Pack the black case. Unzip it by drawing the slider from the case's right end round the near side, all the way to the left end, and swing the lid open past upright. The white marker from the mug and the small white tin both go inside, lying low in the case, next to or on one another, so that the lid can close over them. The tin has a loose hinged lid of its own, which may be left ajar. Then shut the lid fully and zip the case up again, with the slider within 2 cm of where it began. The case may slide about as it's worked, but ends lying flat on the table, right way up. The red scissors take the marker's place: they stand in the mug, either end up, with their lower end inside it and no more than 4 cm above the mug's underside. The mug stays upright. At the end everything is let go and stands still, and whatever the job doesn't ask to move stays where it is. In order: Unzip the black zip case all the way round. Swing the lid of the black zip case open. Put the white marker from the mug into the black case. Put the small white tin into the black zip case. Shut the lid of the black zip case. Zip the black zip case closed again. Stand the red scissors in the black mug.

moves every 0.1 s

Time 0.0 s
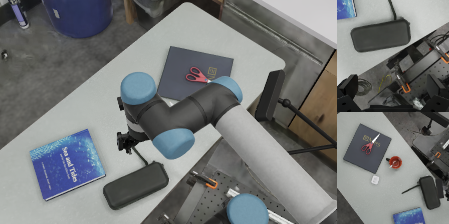C560 R487732354501600499596500529085

R500506499499500500495
R500512498499499500495
R501517497498499499495
R501518497
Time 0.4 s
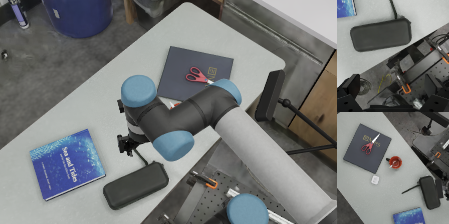C560 R487736353501600498596500530080

R502518497498499499500
R501514497
R501514497498498499500
R501516497
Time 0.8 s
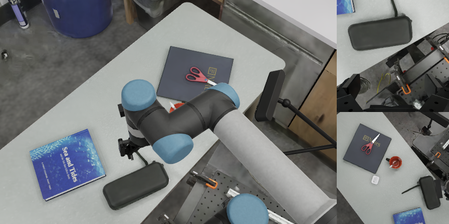C560 R487740353501600497595500531080

R502520496498498499500
R502520496
R501519496497499499500
R501519496497499499500
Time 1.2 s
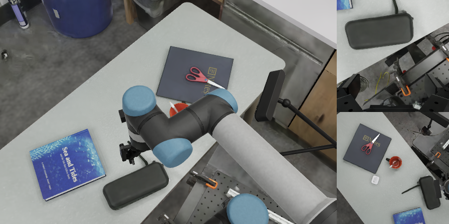C560 R487746352502600495595500532080

R501519496497499499500
R502519496498498499500
R502519496
R502519496498499499500
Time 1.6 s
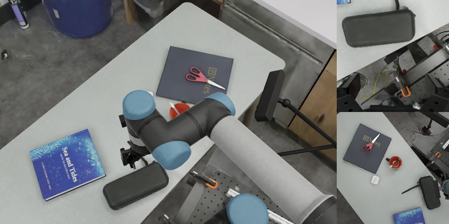C560 R488752351503600494594500534080

R501519496498499499500
R501519496497499499500
R501519496498498499500
R502519496498499499500
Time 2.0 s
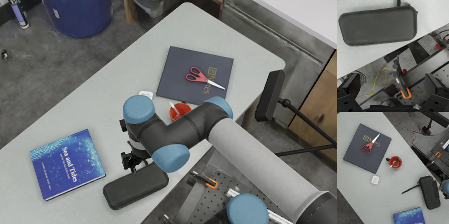C560 R488758350504600492593500536080

R502519496498498499500
R502520496497499499500
R502520496497499499500
R502519496498499499500
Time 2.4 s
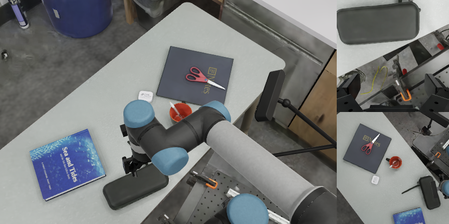C560 R488764349505599489593500537080

R502519495498499499500
R502519495498498499500
R502519495498499499500
R502518496498498499500
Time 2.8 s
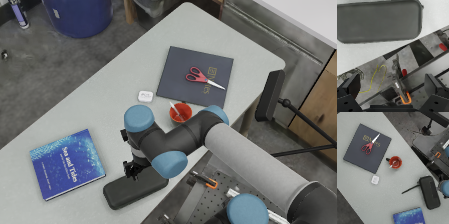C560 R488770348505599488592500539080

R502519496
R502519496497498499500
R502519495497499499500
R502519495497499499500
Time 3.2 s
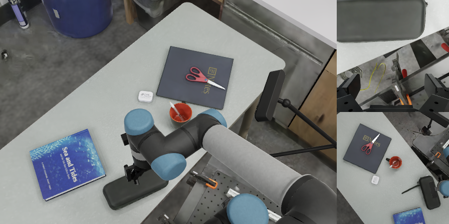C560 R488776348506599486592500540080

R502519495
R502519495498499499500
R502513496
R502513496498499499500
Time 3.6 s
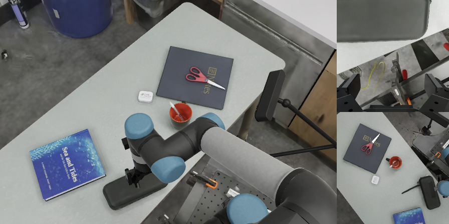C560 R489781347507599484591500541080

R502514496498499499500
R502518495498498499500
R502518495498498499500
R502517495
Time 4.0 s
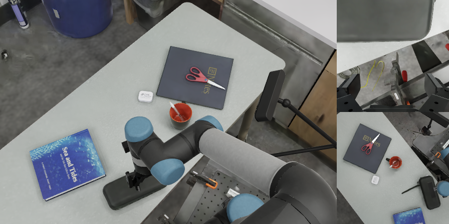C560 R489786346508598483590500543080

R502516495498499499500
R502515495
R502513495498499499500
R502510496
